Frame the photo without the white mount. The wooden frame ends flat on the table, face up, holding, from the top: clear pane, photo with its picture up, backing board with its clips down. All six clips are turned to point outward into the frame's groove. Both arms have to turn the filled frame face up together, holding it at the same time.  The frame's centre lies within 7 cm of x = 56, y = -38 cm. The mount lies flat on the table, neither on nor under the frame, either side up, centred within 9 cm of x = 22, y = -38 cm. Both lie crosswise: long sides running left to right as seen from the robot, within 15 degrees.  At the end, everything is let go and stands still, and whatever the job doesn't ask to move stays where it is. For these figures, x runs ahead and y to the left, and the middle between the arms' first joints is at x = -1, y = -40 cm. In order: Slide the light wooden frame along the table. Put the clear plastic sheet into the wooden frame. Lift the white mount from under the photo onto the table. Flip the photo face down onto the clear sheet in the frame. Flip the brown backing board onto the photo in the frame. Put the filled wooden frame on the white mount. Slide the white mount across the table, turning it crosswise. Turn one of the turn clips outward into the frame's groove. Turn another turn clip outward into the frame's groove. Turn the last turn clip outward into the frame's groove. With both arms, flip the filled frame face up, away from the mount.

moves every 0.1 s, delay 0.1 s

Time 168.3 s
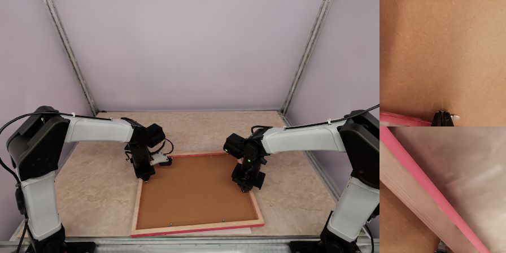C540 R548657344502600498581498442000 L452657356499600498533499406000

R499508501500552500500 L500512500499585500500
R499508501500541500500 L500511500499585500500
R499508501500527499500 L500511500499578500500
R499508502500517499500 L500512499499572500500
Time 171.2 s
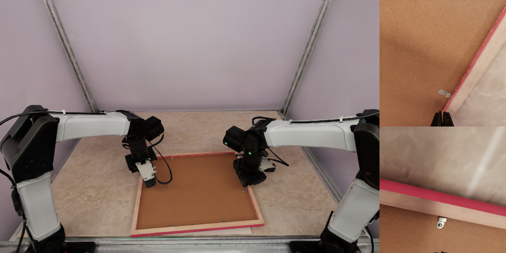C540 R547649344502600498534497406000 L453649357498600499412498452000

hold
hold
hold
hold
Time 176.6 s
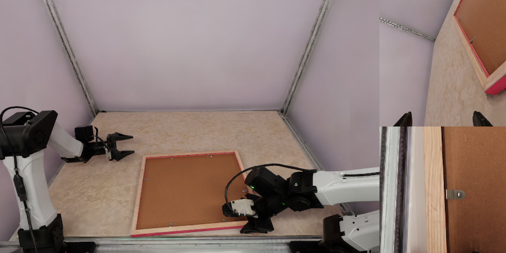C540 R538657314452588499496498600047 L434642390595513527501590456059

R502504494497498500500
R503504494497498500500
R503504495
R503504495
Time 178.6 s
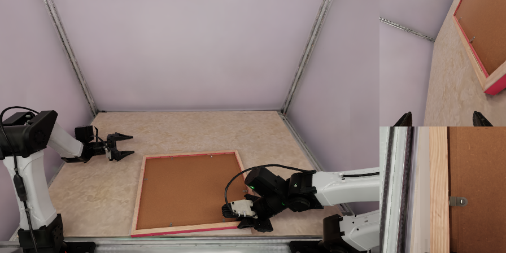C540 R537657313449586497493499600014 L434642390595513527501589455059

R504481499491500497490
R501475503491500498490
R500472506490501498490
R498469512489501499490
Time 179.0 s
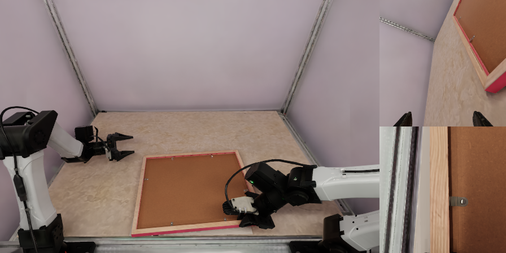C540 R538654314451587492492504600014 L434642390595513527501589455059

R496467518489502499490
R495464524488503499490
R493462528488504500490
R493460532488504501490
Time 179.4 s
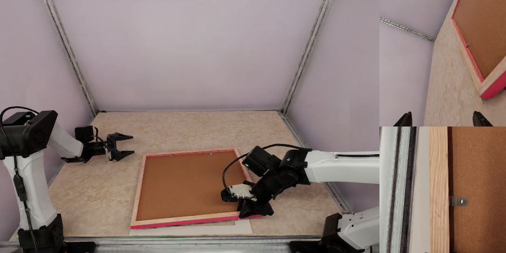C540 R537647319453587484492514599014 L434642390595513527501589455059

R493460535488504501490
R493459539488504501490
R492459541488504502490
R493458544488505502490
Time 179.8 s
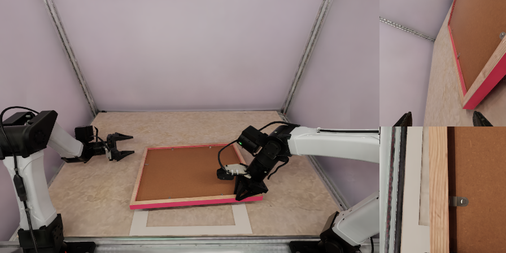C540 R536639330454585475494526596014 L434642390595513527501589455059

R493458544489505502490
R494460541489504503490
R494462538490504503490
R496466531492503503490
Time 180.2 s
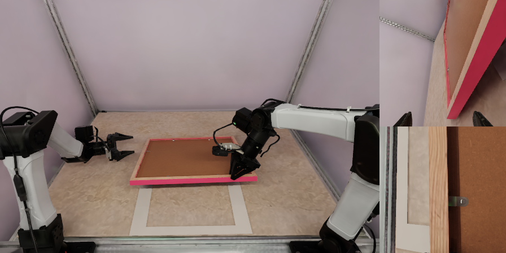C540 R533631345454582466498537593014 L434642390595513527501589455059

R496469525493503503490
R497473517495503503490
R498476513496503503490
R498480509497503503490
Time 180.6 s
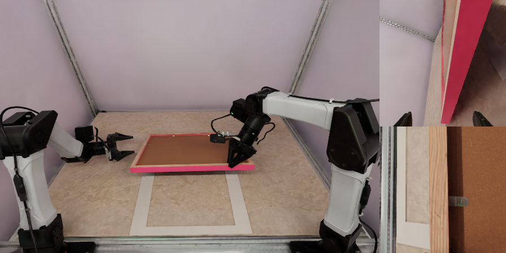C540 R532627352455581462499542591014 L434642390595513527501589455059

R498482507498503504490
R498484506499503503490
R497485505500503503490
R497485505500504503490
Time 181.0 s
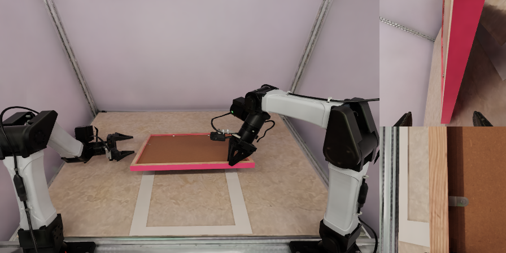C540 R533626352455580461498543590014 L434642390595513527501589455059

R497485505500504503490
R497486505500503503490
R497488505500503503490
R497491505501502503490
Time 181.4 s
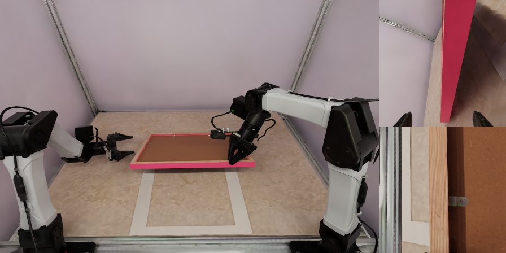C540 R533624352454579460500545589014 L434642390595513527501589455059

R497495504502501503490
R497497503503500503490
R497498503503500503490
R497498503503500503490
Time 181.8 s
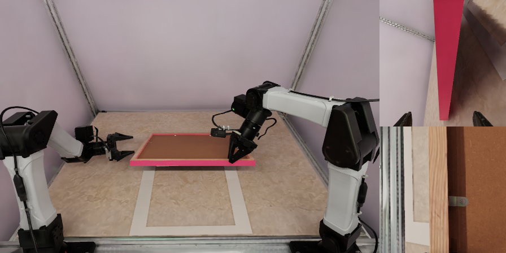C540 R532623353453579460501546589014 L434642390595513527501589455059

R497498503503499502490
R498498503503499502490
R498498502503499502490
R498498502502499502490
R499498501
R499498501
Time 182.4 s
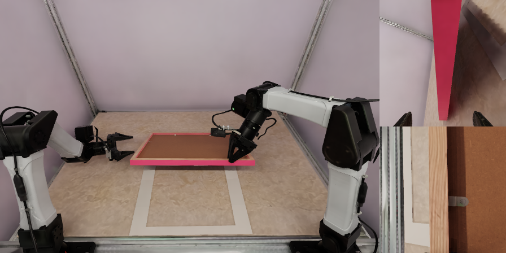C540 R532623353453579461502545589014 L434642390595513527501589455059

R499498500
R499498500
R499498500
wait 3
L503500500500502499500
L507500499500505498500
L515500499500509496500
L521497499501513495500
L526491501502516493500
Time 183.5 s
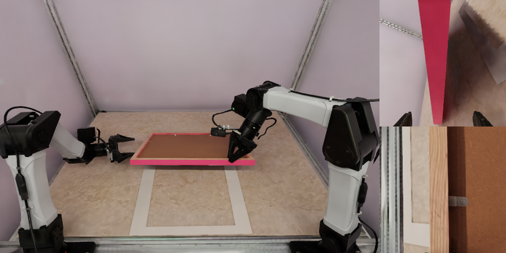C540 R532623353452579461501545589014 L437645389596513524500588453059

L528486502503517492500
L528486501503515492494
L528487500502514492494
L527486500502512493492
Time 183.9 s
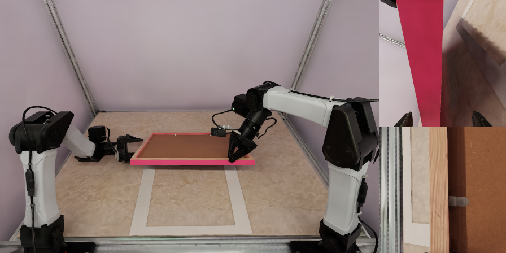C540 R532623353452579461501545589014 L446646389599508511498588453056

L527484502503511493500
L518483503504508495460
L511484502503506496460
R498498499 L503487501501504498463
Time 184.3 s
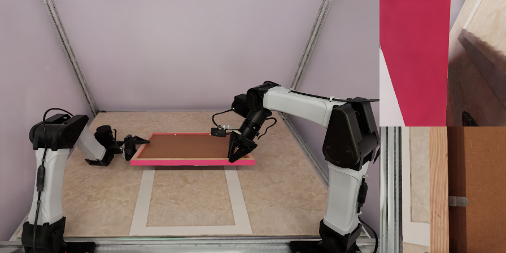C540 R533623353452579462501544590014 L453643390600502504500591458020

R498499499 L503496496497504499481
L503496496497504499481
L503496496497504500481
L503496497497504500490
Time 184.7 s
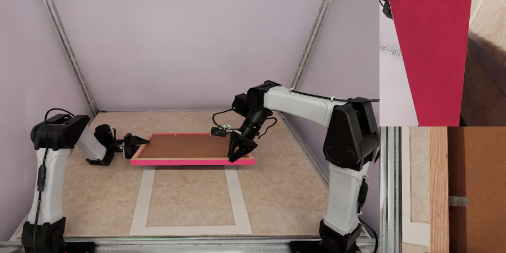C540 R533623353452579462501544590014 L453643390600501504501591458020

L503496497497504500490
L503496497497504500490
L502497497497503500490
R500501501501500500523 L502498497498503500490
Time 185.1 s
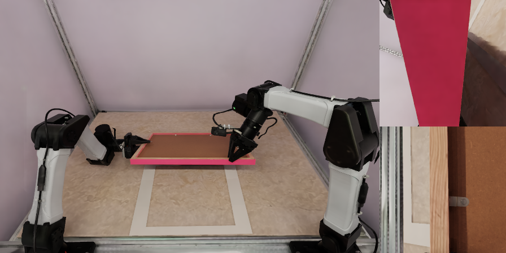C540 R533623353451578461501545589014 L453643390600501503500590457020

R500501501501500500523 L502498496
R500502501501500500521 L502498496
R507507500500500494500 L500498499
R510511499499501491500 L497498503
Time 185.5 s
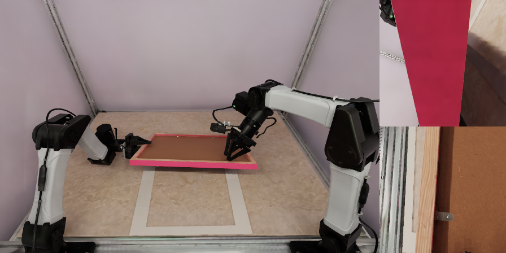C540 R530620354445575462497543590035 L454643388600501498498590456020

R511511499499501491500 L495498506500496500490
R511511499499501491500 L496498506500496500490
R510507502502500497500 L496498506500496500490
R508502505505500503500 L497499505500497500490
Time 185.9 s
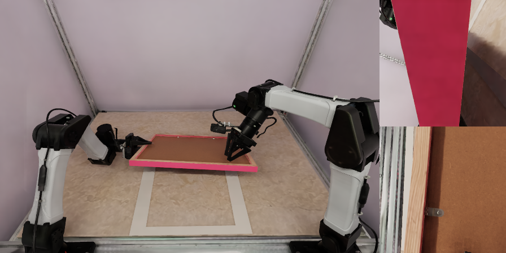C540 R531621354447577463498542591035 L455643388600501497498590456020

R512496510511500512505 L498499505500497500490
R516490514517500519505 L498499504
R525487522526500528508 L498499504
R528485528533499533505 L498499504
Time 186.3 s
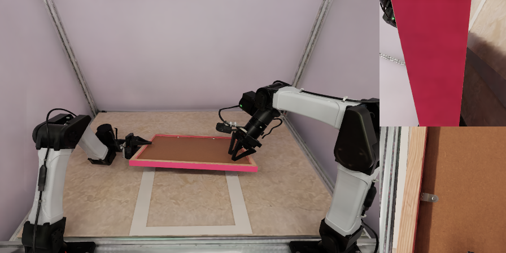C540 R535620356441575470496534594040 L455643388600501497498590456020

R531492532538498535509 L498499504
R532498535542496534506 L498499503
R530505537547494531508 L498499503
R529509537550492529505 L499500503
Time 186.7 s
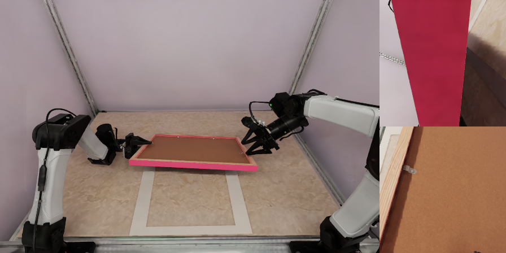C540 R548619364421561494495503600050 L455642388600501497498590456020

R527513537555490526508 L499500502
R527514536558489524505 L499500502
R524520537559488521505 L499500502
R523528536557488518500 L499500502
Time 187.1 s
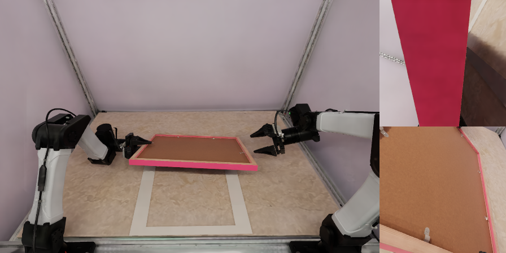C540 R559625374409539514496458591058 L454642388600501497498589455020

R517530533553489515500 L499501502
R512529529549490512500
R504522522540491510500
R498516517533493508500
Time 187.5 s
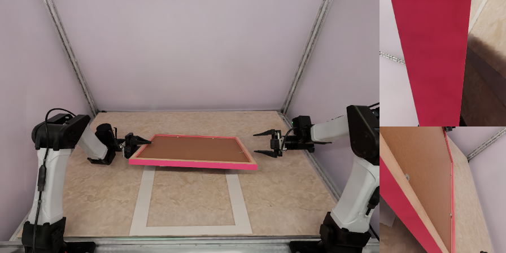C540 R564635385404520520498423564059 L454642388600501497498589455020

R494516506522494507500
R490518497513494506500
R484514494506493506500
R477510492502490506500
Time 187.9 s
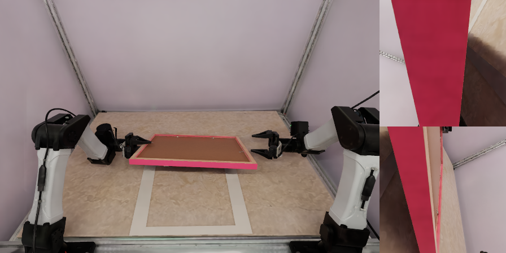C540 R564640390403511521500411545059 L454642389600501498499589455020

R471506491500489506500
R470505491498488506500
R471504493498489506494
R472504493498490506494
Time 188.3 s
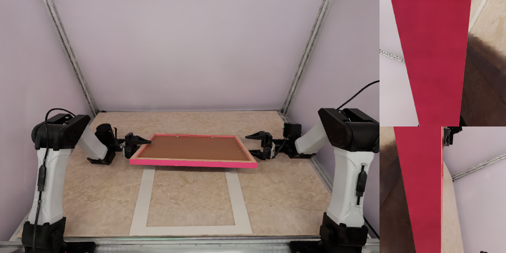C540 R556642389401505511500410544058 L454642389600501499499589455020

R472502495499491505492
R472499496500491505500
R481496498501493503460
R489496499501496502460
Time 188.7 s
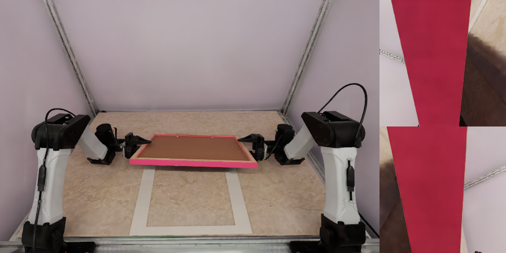C540 R548643388400501502500411545038 L454642389600501499499589455020

R496499498500498501462
R498500498500499501481
R498500498500499501481
R498500498500499501481
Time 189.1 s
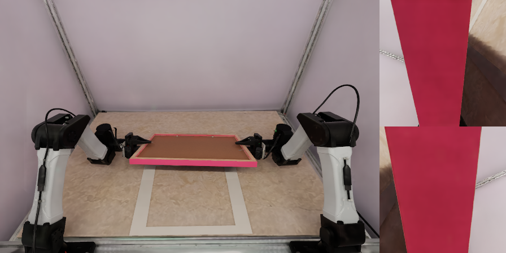C540 R547642388400500501500410545020 L454642389600501499499589455020

R498500499
R498500499
R498500499
hold
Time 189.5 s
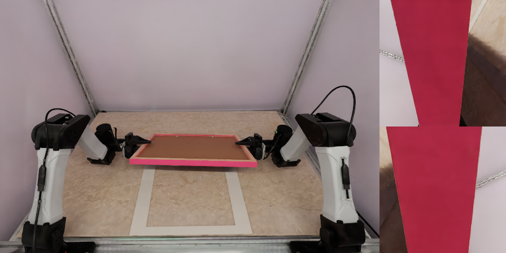C540 R547642388400500501501410544020 L454642389600501499499589455020

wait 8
R499495499 L501495499
R499490499 L501490499
R499479500498500500490 L501480500498501500490
R499468502496500500490 L501469501496501500490
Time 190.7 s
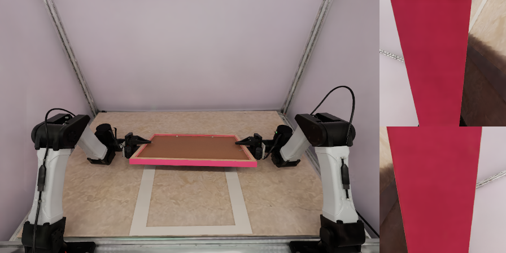C540 R547642388400499501501411545020 L454642389600501499499589455020

R499463506490500500490 L501464506491501500490
R500461510487500500490 L502462509487500500490
R500459516479500500490 L502460515479500500490
R501457521472500500490 L503457521472500500490
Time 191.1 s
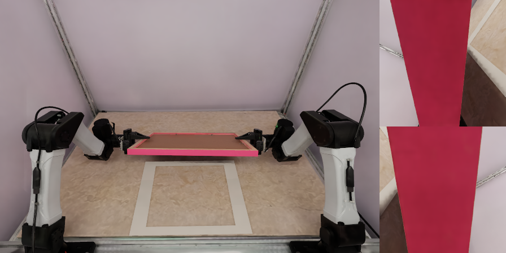C540 R546635390400500500500418557020 L453635390600501500499582443020

R501452525466500500490 L502452526466501499490
R501449527462501500490 L502449528462501499490
R502453527459501500490 L502451528459501500490
R502457527457501500490 L503453527458501500490
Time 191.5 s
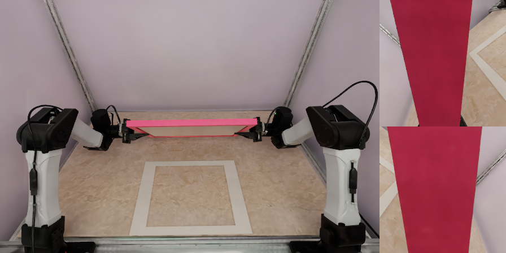C540 R545625399400500499499443582020 L452626398600500501500556417020

R503463526456501500490 L503458526457501500490
R503469526456501500490 L503463526456500500490
R504478526455501500490 L504472526456500500490
R504487527455501500490 L504481528455500500490
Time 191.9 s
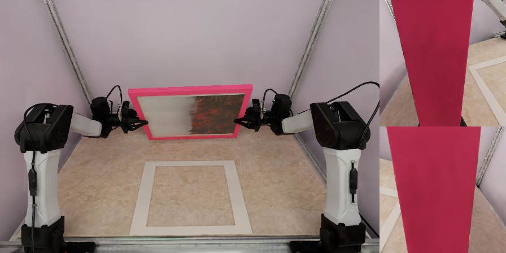C540 R545615407400500499499482598020 L452617406600500500500518402020

R504498528454502500490 L504491529454500500490
R505506528453502500490 L505500531453501500490
R505513528453502500490 L505507530453501500490
R505516529453502500490 L505510530454500500490
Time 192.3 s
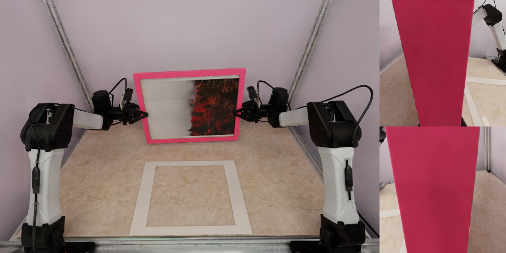C540 R544615414400500499499520598020 L451617412600500500500479402020

R505520529454502499490 L505514530455500500490
R505524529455502499490 L505517530456500501490
R506529529456502499490 L505522531457500501490
R506535528456502499490 L505527530457499501490
